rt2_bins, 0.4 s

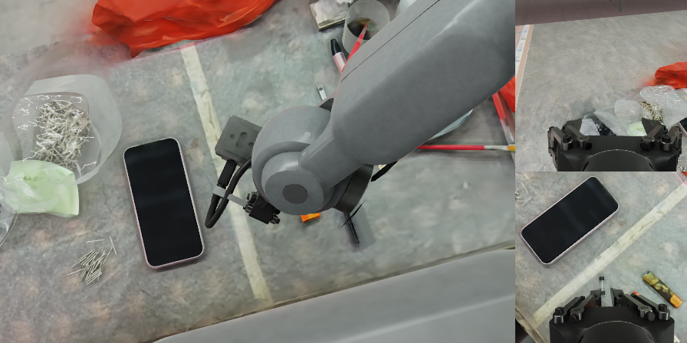R 280 -72 43, 8 11 -99, 79 -62 0, 16. L 291 331 220, 77 -21 -60, -25 -97 2, 89. Camera 110 -20 1092, 19 -5 -98, -26 -97 0

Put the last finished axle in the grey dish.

0 128 123 128 128 128 128 209 128 128 128 128 128 128 0
